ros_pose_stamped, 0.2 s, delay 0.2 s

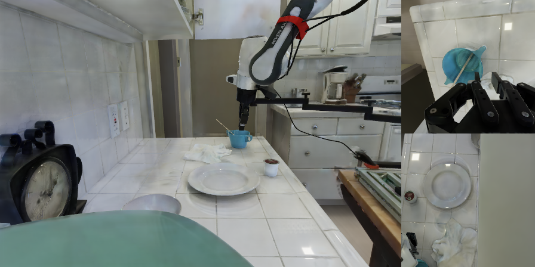R 472 -361 107, 12 -25 -96, -10 96 -26, 28. Camera 436 578 322, 21 -94 -25, -98 -21 -3
pose: {position: {x: 0.4720, y: -0.3611, z: 0.1075}, orientation: {x: -0.057, y: 0.988, z: -0.130, w: 0.054}}
gripper: {position: 0.0278}

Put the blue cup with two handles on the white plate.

pose: {position: {x: 0.4743, y: -0.3578, z: 0.1074}, orientation: {x: -0.063, y: 0.989, z: -0.121, w: 0.059}}
gripper: {position: 0.0280}
